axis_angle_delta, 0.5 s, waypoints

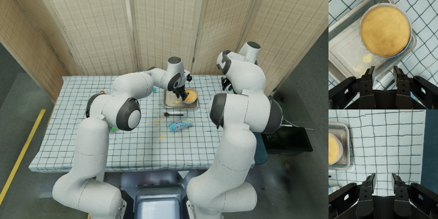R 626 -436 193, 0 9 -100, 1 -100 -9, 30. L 620 -153 104, -1 -18 -98, -65 -75 14, 35. Camera -110 -26 1099, 54 -1 -84, -1 -100 1

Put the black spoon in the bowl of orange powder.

right position: -3.9 -9.0 4.7; rotation: -0.98 0.05 0.21 5.4; gripper: 3.0
left position: -4.8 0.2 -0.9; rotation: 0.03 -0.19 -0.98 38.8
